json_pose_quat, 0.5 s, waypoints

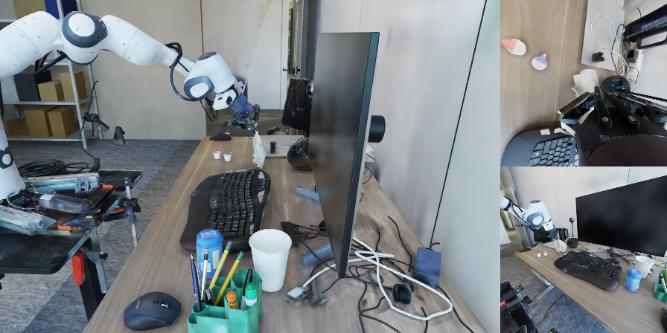R 754 438 152, 47 28 -84, 82 20 53, 8. Camera 856 -878 513, -8 93 -36, 100 9 0
{"arm": {"position": [0.754, 0.438, 0.152], "rotation": [0.110, 0.576, 0.765, 0.265], "gripper": 0.008}}

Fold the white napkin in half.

{"arm": {"position": [0.758, 0.441, 0.152], "rotation": [0.112, 0.576, 0.764, 0.270], "gripper": 0.000}}
